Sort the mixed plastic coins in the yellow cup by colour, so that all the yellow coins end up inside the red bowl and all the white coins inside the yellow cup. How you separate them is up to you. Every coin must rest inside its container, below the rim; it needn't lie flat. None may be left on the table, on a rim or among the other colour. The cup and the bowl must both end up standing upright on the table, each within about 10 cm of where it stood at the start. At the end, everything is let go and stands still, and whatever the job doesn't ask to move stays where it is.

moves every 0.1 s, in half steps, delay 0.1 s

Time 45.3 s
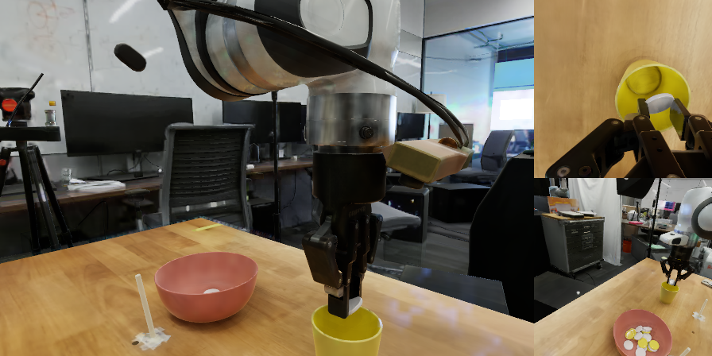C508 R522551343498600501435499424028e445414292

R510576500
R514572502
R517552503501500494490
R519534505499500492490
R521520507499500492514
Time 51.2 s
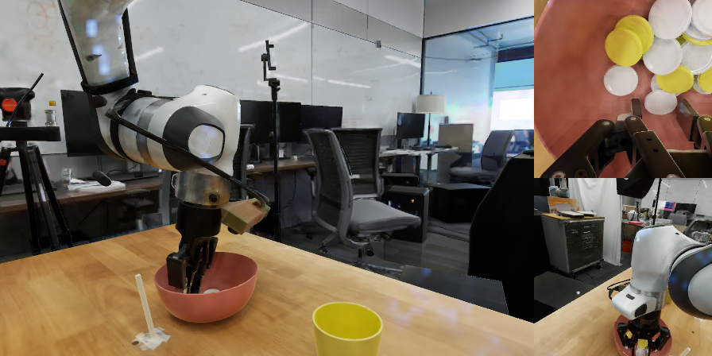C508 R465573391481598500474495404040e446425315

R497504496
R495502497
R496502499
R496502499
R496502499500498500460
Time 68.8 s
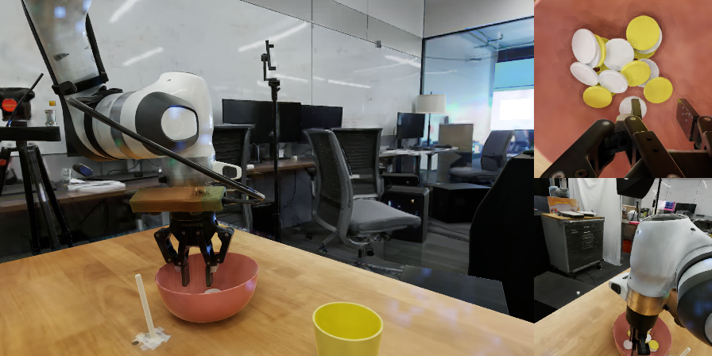C508 R470568396503600501401503511040e429419324

R491486495
R493486495
R497490494
R497494496
R497498494
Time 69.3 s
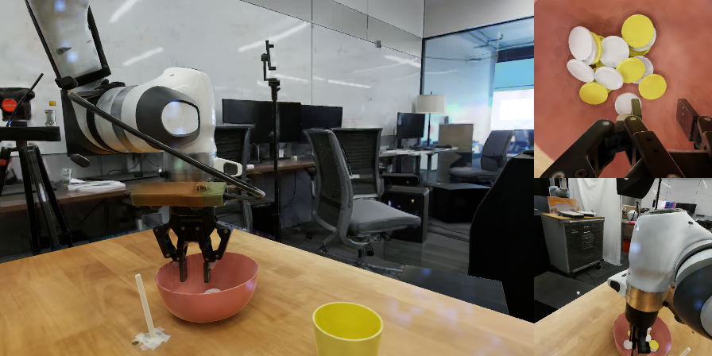C508 R469566396501600500400501510040e429418323

R497502494
R501480496
R504458497
R510458500514488500500
R515468504527476502500
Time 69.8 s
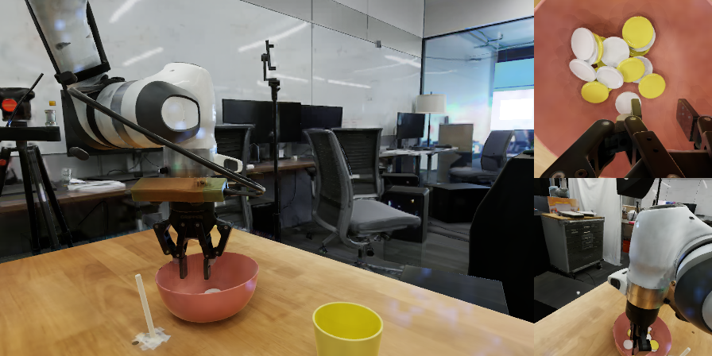C508 R470563396500600501400500508040e430417321

R522492500539464502500
R531512501547458500500
R533522501544460499500
R531524505540464499500
R524524512532474499500
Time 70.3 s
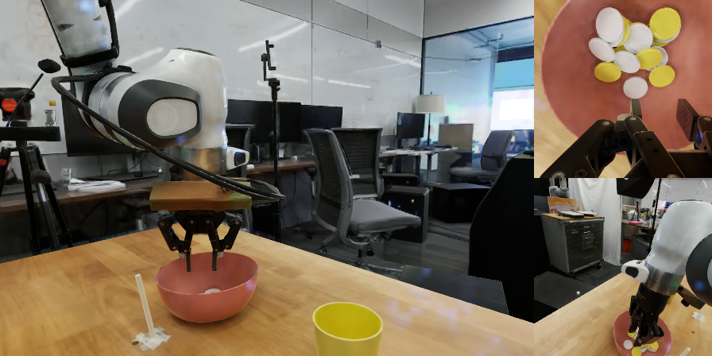C508 R473561395494597523401498483040e437415312

R517522519526482500500
R510518523518490499500
R506512523512496498500
R504508524510500496500
R506506521508502497500
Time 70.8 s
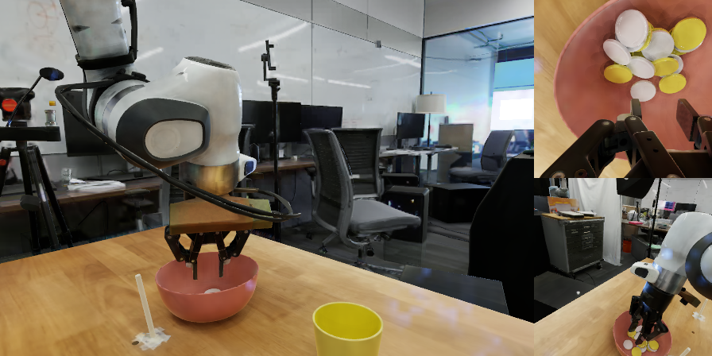C508 R474563396490595531403499475040e445419306

R507506519508502497500
R508508513
R507508507
R505506505
R505502503
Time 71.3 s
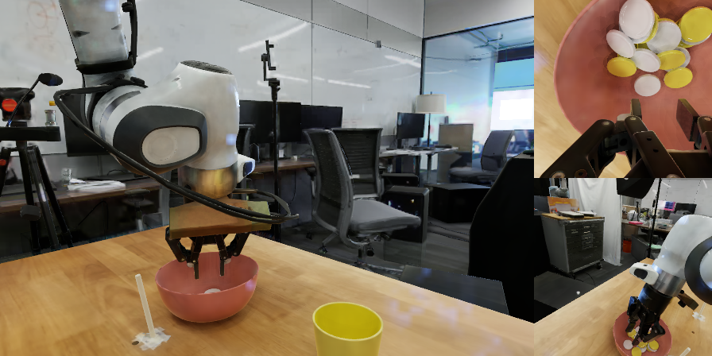C508 R475564397492594534403500475040e446420307

R503498504
R503498504
hold
hold
hold
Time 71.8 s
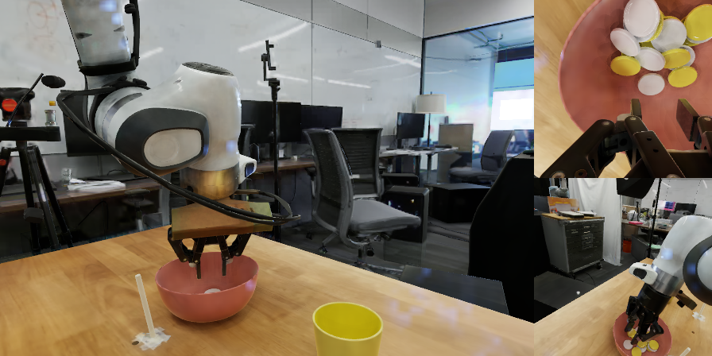C508 R476564398492594534403501476040e446421308

hold
R498514502498512500500
R499526506498522500500
R499524508498522500500
R500530510498526498500
R502528510498528498500
R506526509498528498500
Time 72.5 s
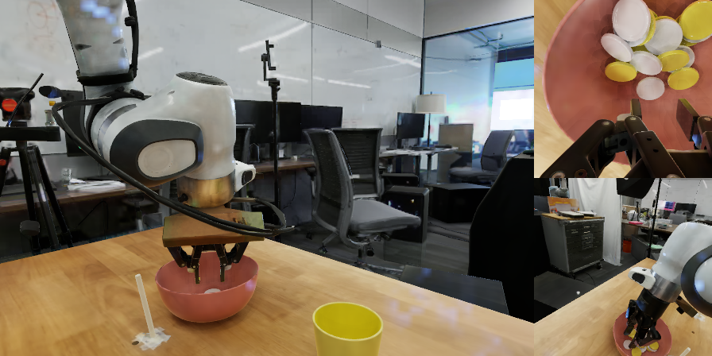C508 R475568399495594535401500486040e446422310

R505520507500522498500
R507518507500516498500
R509518507500510498500
R509518507498508498500
R507520507498506498500
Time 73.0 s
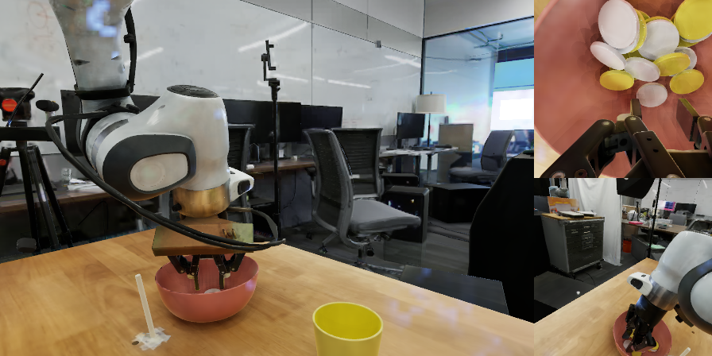C508 R475571400497594535400500493040e446424314

R505516507498506498500
R505510505500506498500
R507506503500506498500
R506502501500506498500
R506502501
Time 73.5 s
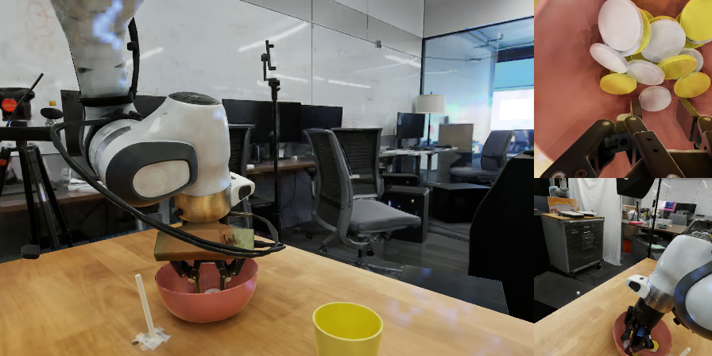C508 R475573401498594535400500494040e447426315

R506502501
R504502501
hold
hold
hold
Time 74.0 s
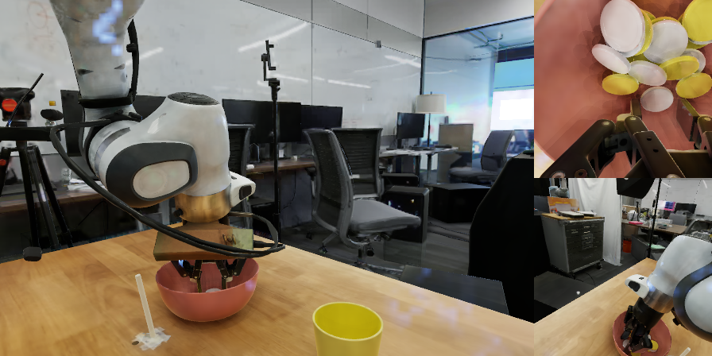C508 R476573401499594535400500496040e447426316

hold
R499502496
R499502496
R499502496498498500460
R499502496498498500460
R497502496498498500462
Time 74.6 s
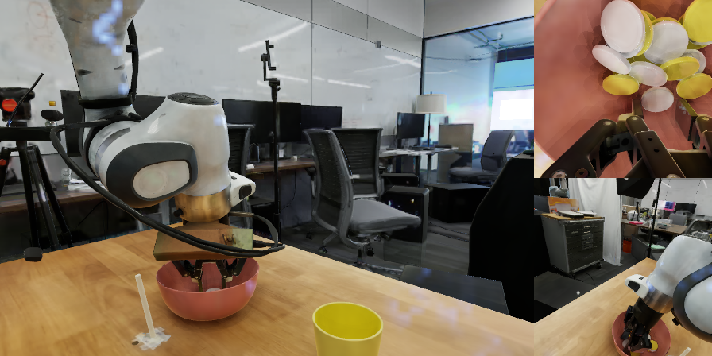C508 R477573401500594535400501497028e446426316

R493500497498498500472
R498478488498498500472
R503454479498498500472
R527426465482498501490
R548400449464498500490
R568384444451498498490
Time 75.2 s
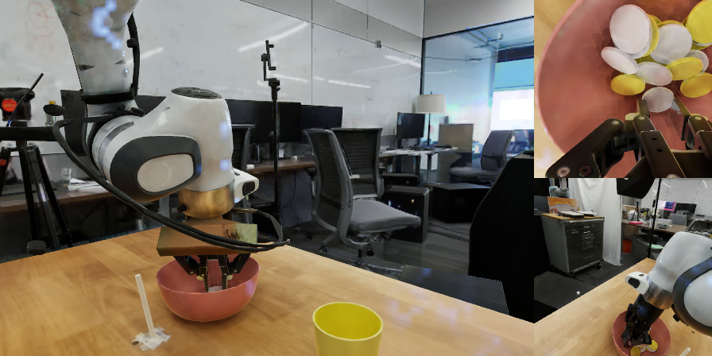C508 R481567397499597526400500496028e442422315

R575374451449500496490
R561392462455500497490
R549420464463500498490
R530456471476500500490
R516482477484500501490
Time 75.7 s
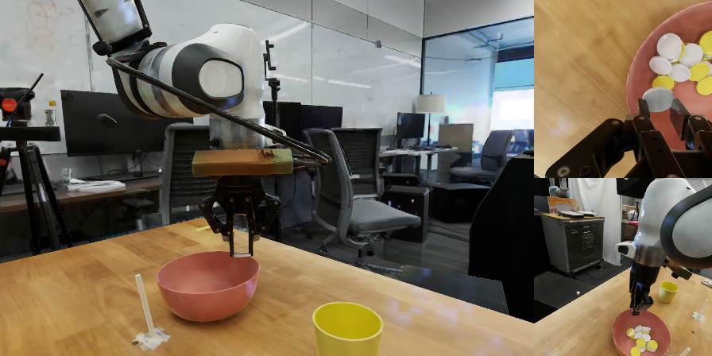C508 R492551392501600505400501496028e433415316

R505494483490500502490
R500498486492500501490
R498498490494500501490
R498498490494500501490
R501496494
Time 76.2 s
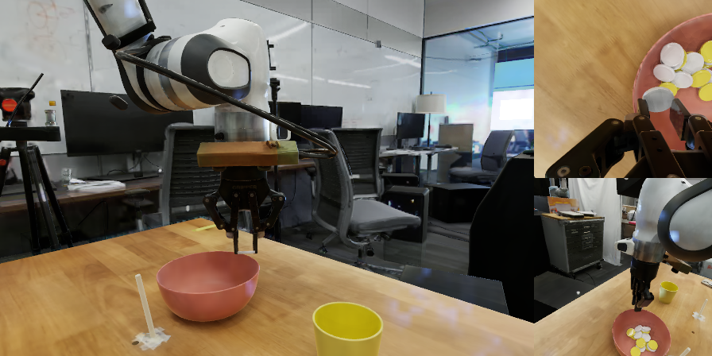C508 R492551390501600502400501496028e432414316

R501496496
hold
hold
hold
hold
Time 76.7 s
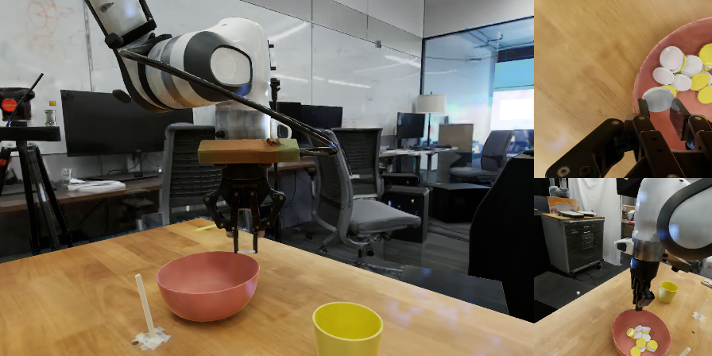C508 R492551390501600500400501496028e432414315

R511498482500508500490
R523496466500516500490
R545492432500530500490
R561486403502542500490
R576480374502556502490
R580476357504566501490
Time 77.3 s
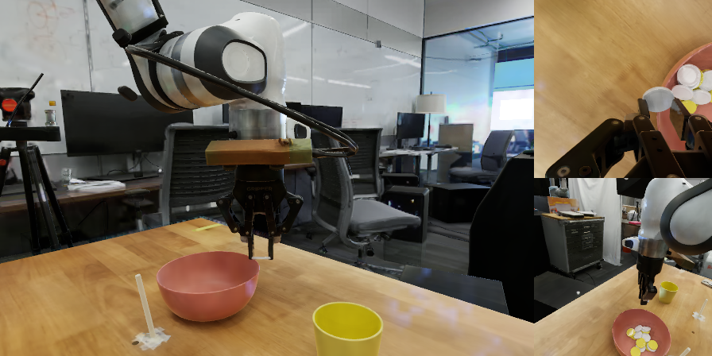C508 R505550376502600498402502519028e434414312

R579474353504570501490
R575476356504570501490
R564488372507552503490
R554500388507536503490
R535510417507520503490
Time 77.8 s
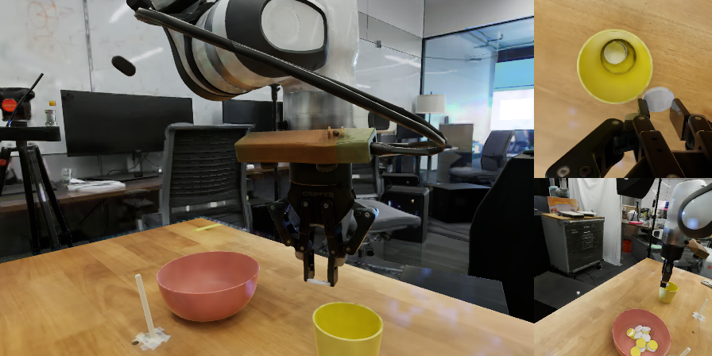C508 R522548349502600498414503552028e437412305

R523514441505510503490
R508512474507502503490
R497510494506498501490
R495508505506498501490
R493506507506498501490
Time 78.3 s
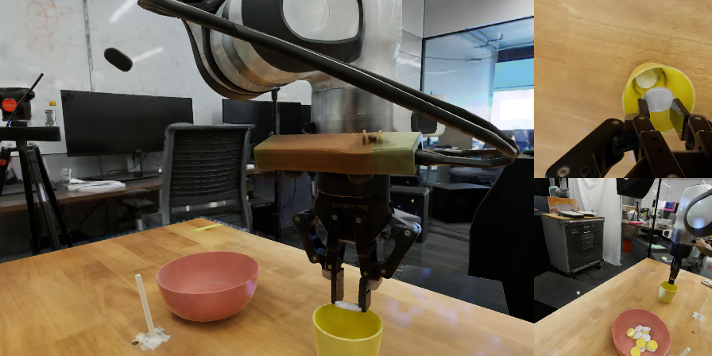C508 R525549343501600497416502555028e439412303

R493506507506498501490
R493506507506498501490
R495506507
R497504505
R501504504
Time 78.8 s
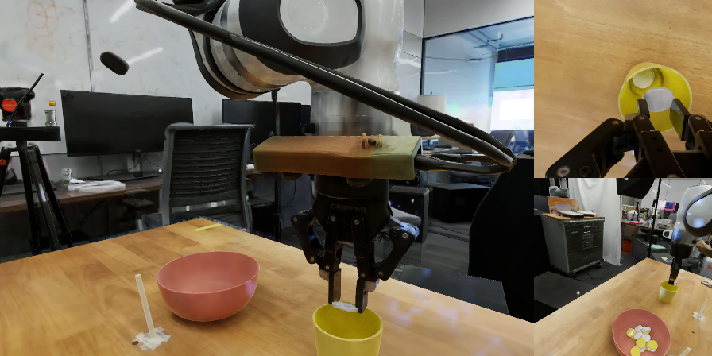C508 R524549343500600499416500554028e439412303

R503502504
hold
hold
hold
hold
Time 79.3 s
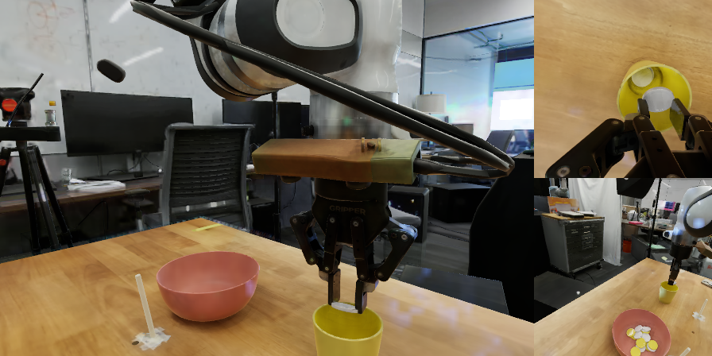C508 R524550344501600500416501554028e439413303

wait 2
R502516500
R504532501
R502552502
R502568502
R502564500
R502556500
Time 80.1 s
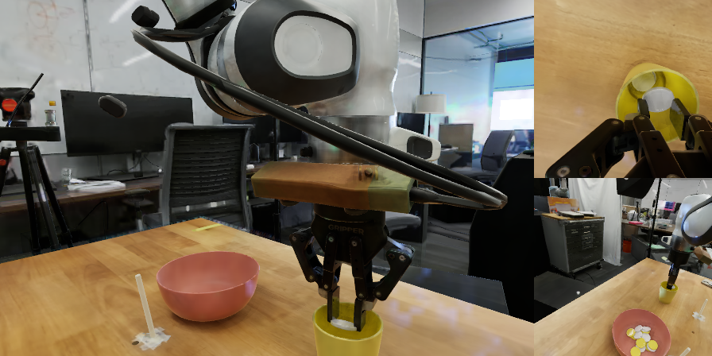C508 R524558344501600500416501554028e442415305

R504532501
R506514501
R509500503500500500514
R509496503500500500506
R509496503500500500506
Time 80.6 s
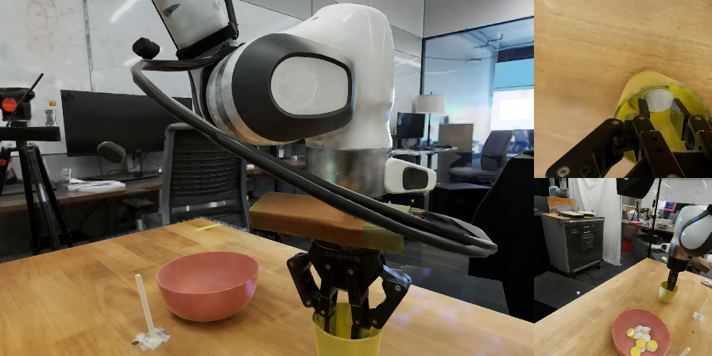C508 R523562343501600500416501554034e444418306

R509496503
R506496501
R504498501
hold
hold
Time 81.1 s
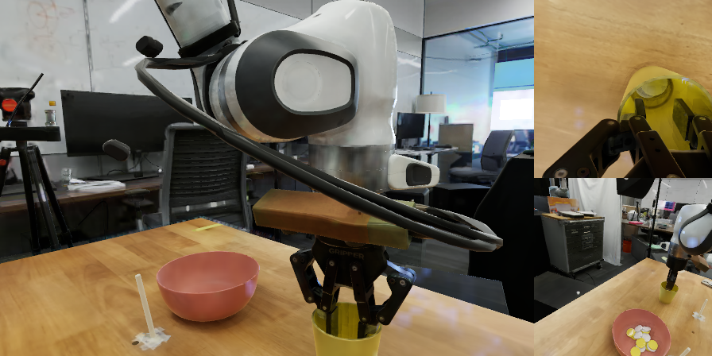C508 R525562344502600500416501554034e444418306

hold
hold
R489480494
R480458489
R479412493
R480368499
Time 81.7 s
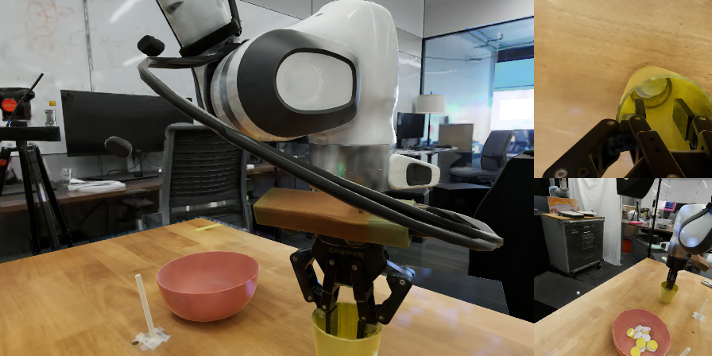C508 R524560344501600500416501554034e443417306

R447392535490512502500
R416432571478526504500
R388488604468538503500
R378528622462542504500
R385546623460544503500
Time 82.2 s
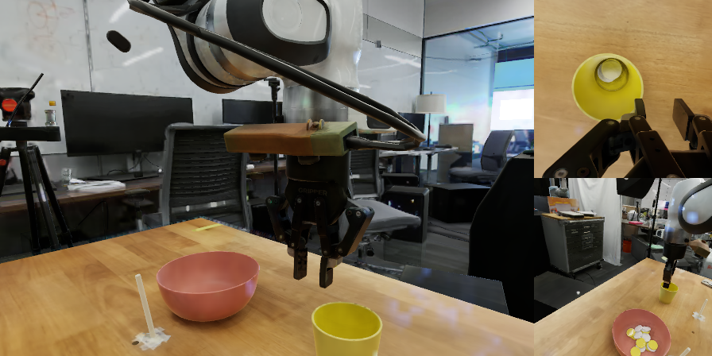C508 R510548358495599491424502565034e435413309

R400554618458546503500
R413554614458546501505
R423554612457546499505
R436548602461540498500
R445544594467536497500
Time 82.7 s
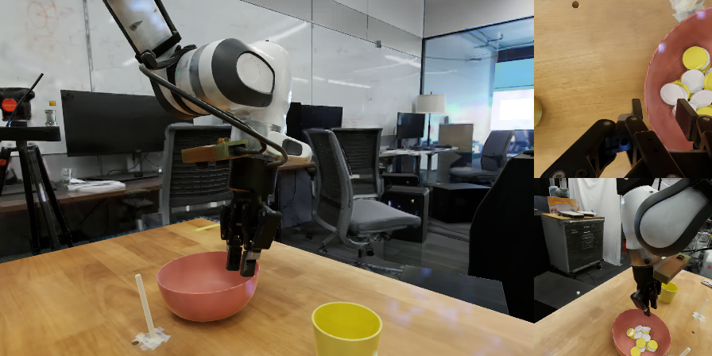C508 R488557381485594470443516580039e433423326

R462534573475528498500
R473524555482524499500
R489514532488516498500
R499504518491512497500
R501500508495508497500
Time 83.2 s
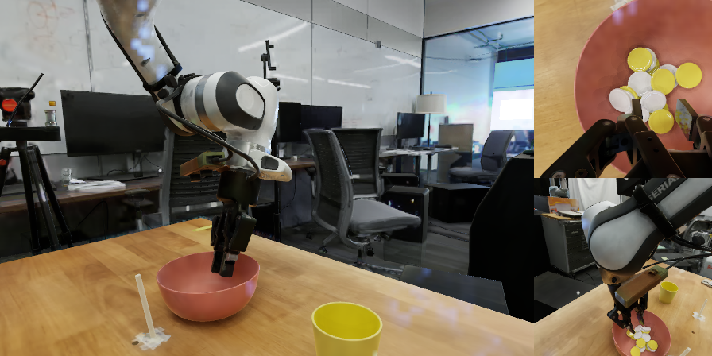C508 R482562391481591462451525584039e434433335

R501496504495508497500
R498496502495506497500
R498496500496506499500
hold
hold
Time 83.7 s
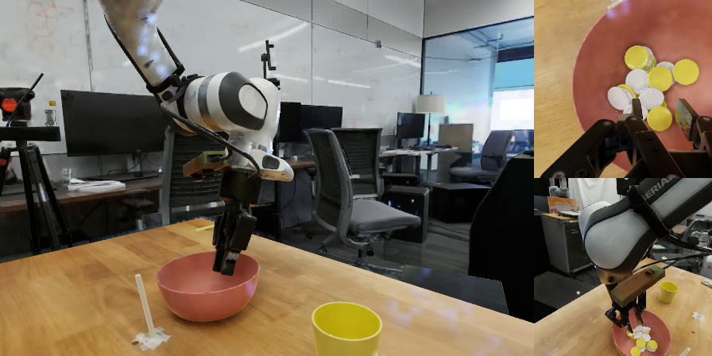C508 R482561391480590462454526585039e434434336

hold
hold
hold
hold
hold
